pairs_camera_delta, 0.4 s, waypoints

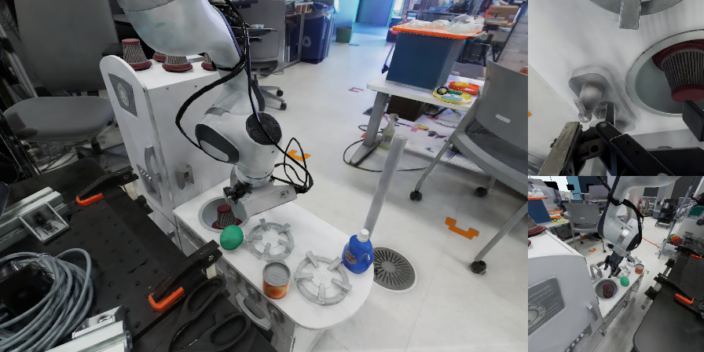R -52 61 794, -16 43 89, -89 33 -32, 69. Camera 595, 3 -81 -59

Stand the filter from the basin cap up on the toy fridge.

position x=-67 y=+23 z=+2 rotation rx=-3.4 ry=+5.6 rz=+6.4 grip=+4
